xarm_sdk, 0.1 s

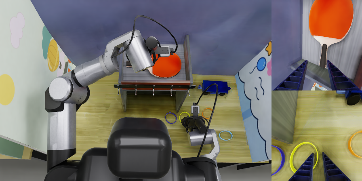R 363 -317 17, 65 0 -76, 0 -100 0, 22. L 500 -37 441, 48 -14 -87, -88 -9 -47, 46. Camera -24 -26 1255, 41 2 -91, 2 -100 -2
right.set_servo_cartesian([362.6, -316.6, 16.6, 179.8, -40.3, 0.2])
right.set_gripper_position(177)
left.set_servo_cartesian([500.4, -37.1, 440.9, -151.2, -9.3, -89.3])
left.set_gripper_position(381)

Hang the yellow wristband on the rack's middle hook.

right.set_servo_cartesian([360.7, -316.1, 15.6, 179.7, -40.3, 0.2])
right.set_gripper_position(0)
left.set_servo_cartesian([500.6, -37.0, 441.0, -151.2, -9.3, -89.3])
left.set_gripper_position(391)
